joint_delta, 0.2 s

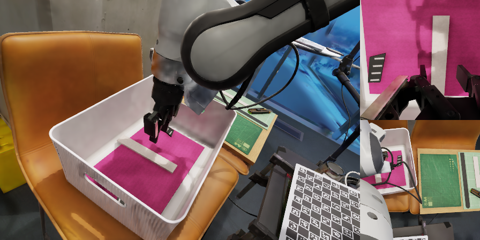R joints 7 43 3 -98 -7 138 4, 645 120 99, -5 -3 -100, -18 98 -2, 48. Camera 455 442 440, 33 -73 -60, -77 -57 27

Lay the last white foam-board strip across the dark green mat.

R512547496533492527510500
